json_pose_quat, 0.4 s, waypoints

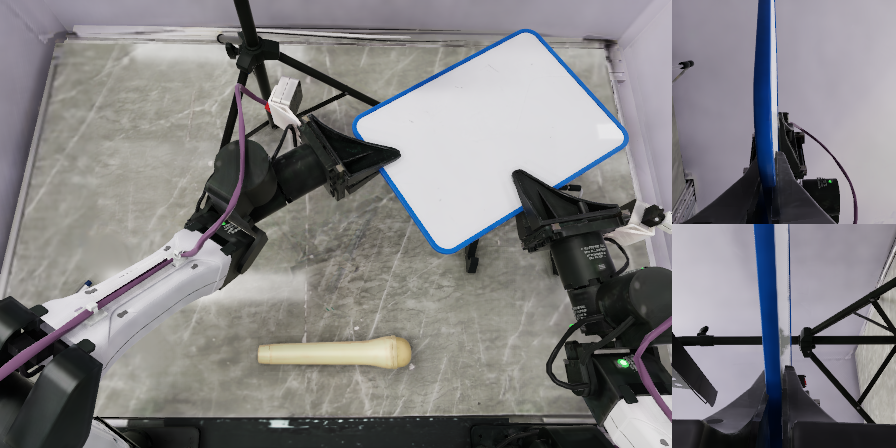R 350 -234 246, 98 18 -2, -2 1 -100, 4. L 388 -63 244, 52 -85 2, 0 2 100, 4. Camera 141 8 738, 29 -1 -96, 0 -100 1
{"right": {"position": [0.350, -0.234, 0.246], "rotation": [0.540, -0.544, 0.462, -0.446], "gripper": 0.004}, "left": {"position": [0.388, -0.063, 0.244], "rotation": [0.688, 0.673, 0.195, 0.187], "gripper": 0.004}}

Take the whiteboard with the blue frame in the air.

{"right": {"position": [0.349, -0.234, 0.245], "rotation": [0.541, -0.547, 0.462, -0.442], "gripper": 0.000}, "left": {"position": [0.388, -0.063, 0.245], "rotation": [0.691, 0.671, 0.192, 0.187], "gripper": 0.043}}
